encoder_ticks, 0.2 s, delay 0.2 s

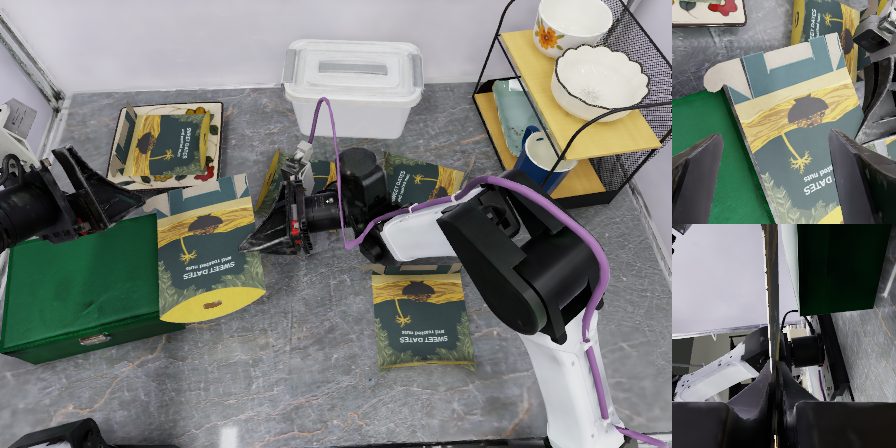R joints 37 131 71 49 -59 83, 295 124 119, -11 99 -9, -5 -10 -99, 2. L joints 14 61 47 -23 33 -10, 310 286 210, 79 -36 -51, -10 -88 46, 67. Camera -2 -8 707, 49 1 -87, 0 -100 -1
2468,3543,2850,2607,1381,2992,2,2212,2739,2586,1785,2422,1932,67

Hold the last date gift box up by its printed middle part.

2393,3379,2643,2725,1372,3027,0,2176,2807,2559,1917,2552,1783,66
